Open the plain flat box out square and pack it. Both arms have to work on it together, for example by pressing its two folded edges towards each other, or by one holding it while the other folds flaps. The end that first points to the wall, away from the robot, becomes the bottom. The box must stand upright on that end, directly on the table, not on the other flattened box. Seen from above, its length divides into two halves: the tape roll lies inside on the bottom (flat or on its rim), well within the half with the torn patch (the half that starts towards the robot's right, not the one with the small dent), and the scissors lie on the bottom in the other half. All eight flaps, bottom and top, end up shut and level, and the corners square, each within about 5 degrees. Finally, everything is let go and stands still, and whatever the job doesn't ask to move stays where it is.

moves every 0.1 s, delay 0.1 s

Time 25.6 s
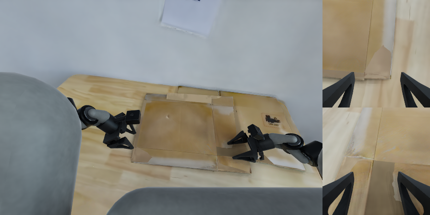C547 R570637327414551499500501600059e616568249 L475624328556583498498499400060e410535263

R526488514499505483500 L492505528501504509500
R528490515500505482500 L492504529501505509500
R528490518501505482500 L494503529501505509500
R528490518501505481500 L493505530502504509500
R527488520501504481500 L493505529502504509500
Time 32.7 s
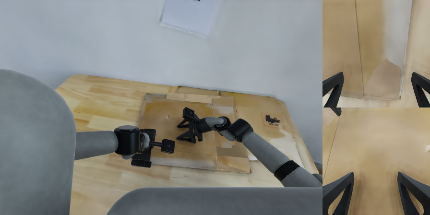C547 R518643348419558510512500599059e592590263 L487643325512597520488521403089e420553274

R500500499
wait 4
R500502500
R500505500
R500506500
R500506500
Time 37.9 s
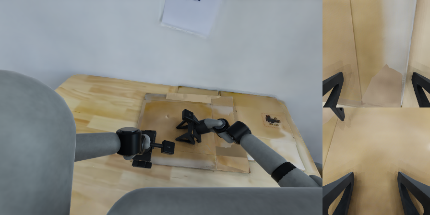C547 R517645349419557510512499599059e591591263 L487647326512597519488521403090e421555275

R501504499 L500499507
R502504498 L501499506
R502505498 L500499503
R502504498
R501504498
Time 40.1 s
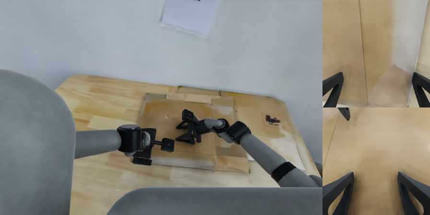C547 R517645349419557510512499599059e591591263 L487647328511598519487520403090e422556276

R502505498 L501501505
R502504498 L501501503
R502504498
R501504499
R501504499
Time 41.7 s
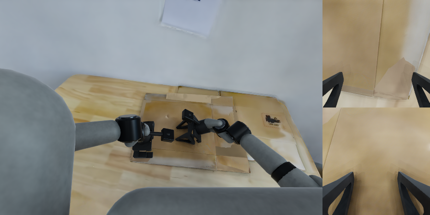C547 R517645349418557510512499599059e591591263 L487640331513598516504515401090e421555276

R502504498 L496502493491482495500
R502504498 L496501496492482496500
R501503499 L497500496492483496500
R501503499 L498500496492483495500
R501504499 L498500496493482495500
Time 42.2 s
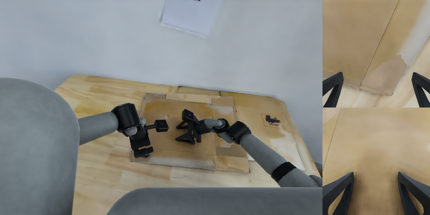C547 R517645349418557510512499599059e591591263 L483639330518598505535498406090e421562274

R501504498 L497501495492482495500
R502504498 L499502493491483495500
R501504498 L498501495492483496500
R501503499 L498501495492483495500
R501504499 L499501495492483495500e507521493
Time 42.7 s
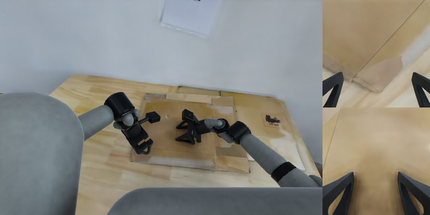C547 R517645349418557510512499599059e591591263 L481638330526596499562482423090e423571271

R501504499 L498502494492483496500e510522493
R501504498 L497502495491483496500
R502504498 L495503496491482496500
R502504498 L497503495491483496500
R501503499 L494502496491483496500
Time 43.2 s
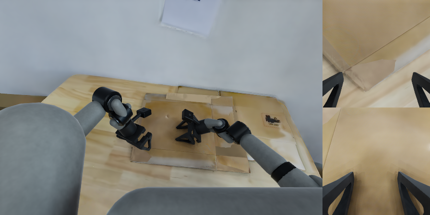C547 R517645349418557510512499599059e591591263 L480637330536593496579467449090e425576269

R501503499 L494502496491483496500
R501503499 L494503496491483497500
R501504499 L481497502493482501500e474428519
R501504498 L475494514497484502500
R502504498 L487499507496487499500
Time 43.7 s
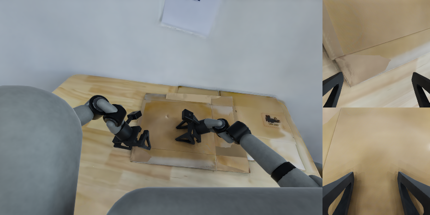C547 R517645349418557510512499599059e591591263 L478637331546589496587455480090e420561273

R501504499 L496509495495493499500e500487504
R501503499 L496510494497498502500e501487506
R501503499 L497504501
R501504498 L498502505501499500500
R501503499 L500506500
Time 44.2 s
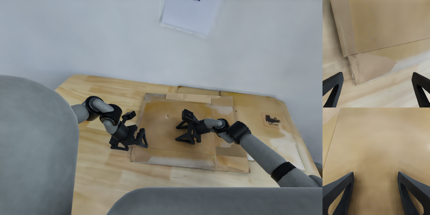C547 R517645349418557510512499599059e591591263 L477640329547588494587453488090e419555275

R501503499 L500507498e503489506
R501503499 L500506497e502488506
R501503499 L499501499
R501503499 L499498504
R501503499
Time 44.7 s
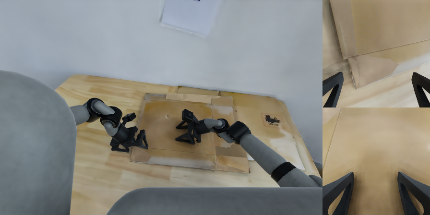C547 R517645349418557510512499599059e591591263 L477642328547588494587452489090e420553277

R501504499 L499501498
R501503499 L499501498
R502504498 L499501498
R502504498
R501503499
R500503499
R501503499 L501502500
R501503498 L501504500
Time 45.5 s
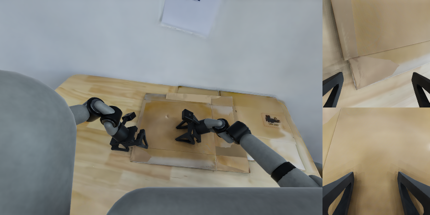C547 R517645349418557510512499599059e591591263 L477642329547588494587453488090e420553277

R501503499 L501505500
R501503499 L501505500e504492506
R501503499 L501506499e504490507
R501503499 L500503501
R501503499 L501504501
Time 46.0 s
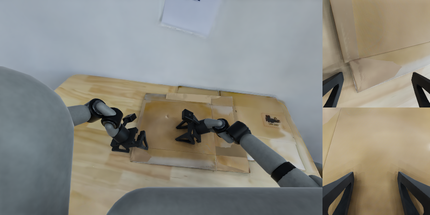C547 R517645349418557510512499599059e591591263 L477644328547588494587453488090e421551279

R501503499 L500500500
R501503499 L500500500
R501503499
R501503499 L500501499
R501503499 L500499500
R501503499
R501503499
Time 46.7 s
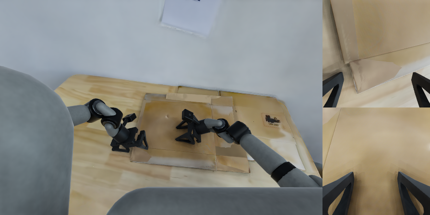C547 R517645349418557510512499599059e591591263 L477644329547588494587453488090e421551279

R501503499
R501503499 L502500498
R501503498 L505502498
R501503499 L506503498
R501503499 L506503499e505495507
R501503499 L505502500e506492508
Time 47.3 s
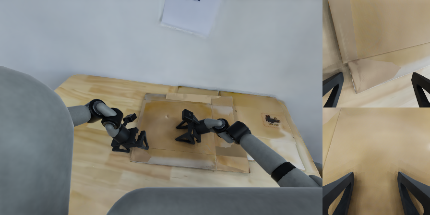C547 R517645349418557510512499599059e591591263 L478644328546589495588454488090e421550279

R501503499 L507499500
R501503499 L508499500
R501503499 L508499499
R501503498 L508500499e506494507
R501503499 L507500499e506494507
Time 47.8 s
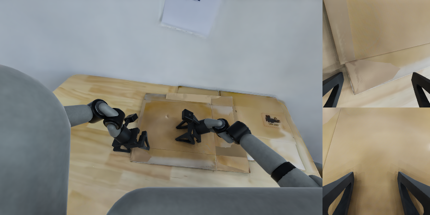C547 R517645349418557511512499599059e591591263 L478644328545589495589455488090e422548280

R500503499 L508498500
R500503499 L507499499
R501503499 L508499499499500497500
R502504498 L507499500499500497500
R501504498 L507499499
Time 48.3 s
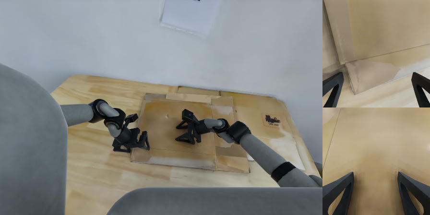C547 R517645349418557511512499599059e591591263 L478644328545589495588455488090e423546281

R501503499 L500500500500500500500
R501503499 L500500500
R501503499
R501503499
R501503499
R501503499
R501504499
R501504498
R501504498
R501503498
R501503499
R501503499
R500503499 L502499500
R501503499 L502498499
R501503498 L503496499
R501503498 L504494499
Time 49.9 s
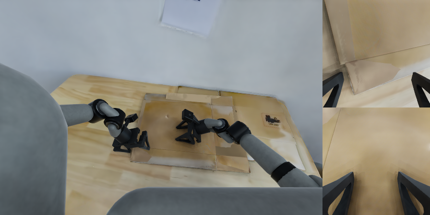C547 R517645349418557511512499599059e591591263 L479644328545589495588455489090e423545282

R500502498 L504493499e504487505
R500503498 L503492501e504485506
R500503499 L503490506
R500503499 L502490508
R501503498 L501493506
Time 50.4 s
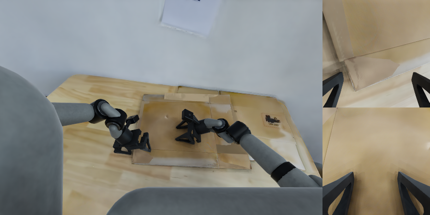C547 R517645349418557511512498599059e591591263 L480642326545589493589455489090e424543282

R502503498 L499497503
R501503498 L499498502
R500503498 L499498502
R500503498 L499498502
R501503498 L499498502
R501503498 L499498502
R500503498 L499499502
R500503498
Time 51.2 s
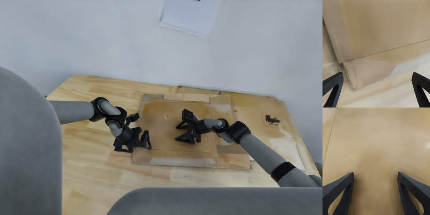C547 R517645349418557511512498599059e591591263 L480642327545589494588454489090e424542282

R500503498
R500503498
R501500498 L495496496499499492500
R501496498 L490493492498497485500
R499493496500500498500 L481494490498496485500
R498491495503500497500 L482499485496497486500
